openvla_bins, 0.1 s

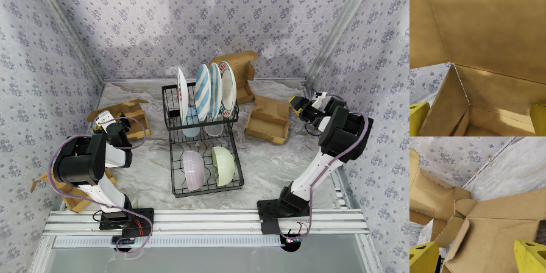R 413 -152 953, -48 -54 69, 59 37 71, 61. L -418 -68 890, -58 -61 54, 80 -56 23, 81. Camera 852, -1 -50 -86

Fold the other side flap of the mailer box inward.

129 129 130 124 128 132 164 133 127 129 129 129 130 220
